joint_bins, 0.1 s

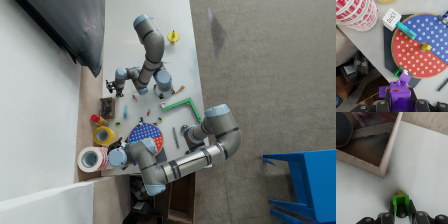R joints -87 -93 -153 -3 90 1, 373 -419 17, 34 3 -94, 3 -100 -2, 22. L joints -93 -79 -91 -101 89 56, 391 146 390, -2 -1 -100, -86 -50 2, 27. Camera 219 244 1429, -11 -24 -96, -91 42 0

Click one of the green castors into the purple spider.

128 128 128 128 128 128 0 129 127 128 126 125 125 0
